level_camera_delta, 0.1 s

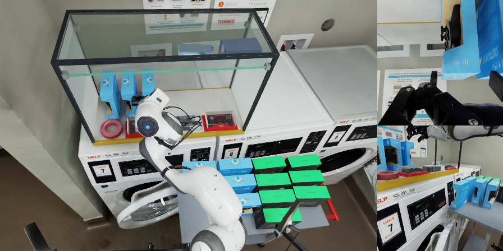R -124 792 725, -11 51 86, -99 -1 -11, 71. Camera 1028, 5 81 58, 100 -7 0

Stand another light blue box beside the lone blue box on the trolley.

R496498502499499499499
